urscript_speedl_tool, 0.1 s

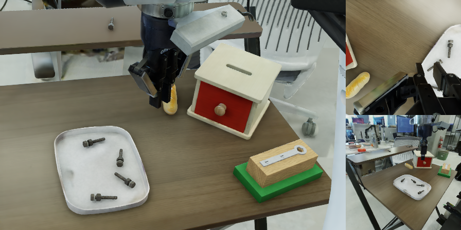R 57 537 701, 9 99 -6, -65 2 -76, 22. Camera 690, 9 63 77, 99 -15 0

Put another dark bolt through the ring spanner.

speedl(in_tool([-0.027, 0.103, 0.023, 0.13, 0.40, -0.54]), a=5)
rq_move(192)
